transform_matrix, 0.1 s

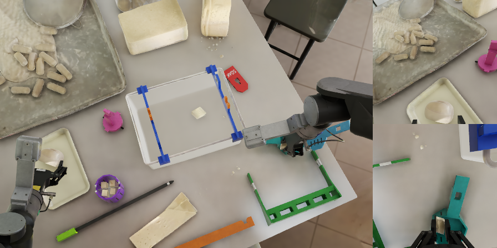R 326 -309 48, 1 4 -100, 97 -24 0, 13. L 500 273 80, 68 -15 -72, -43 -88 -22, 70. Camera 181 27 968, 30 -12 -94, -38 -93 0
right matrix: 0.239 0.971 0.010 0.326 0.970 -0.240 0.040 -0.309 0.041 0.000 -0.999 0.048; gripper: 0.013
left matrix: 0.597 -0.427 0.679 0.500 -0.456 -0.877 -0.151 0.273 0.660 -0.220 -0.718 0.080; gripper: 0.070

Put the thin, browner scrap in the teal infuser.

right matrix: 0.287 0.958 0.011 0.333 0.957 -0.287 0.039 -0.319 0.041 -0.001 -0.999 0.049; gripper: 0.009
left matrix: 0.597 -0.427 0.679 0.500 -0.456 -0.877 -0.150 0.273 0.660 -0.220 -0.718 0.080
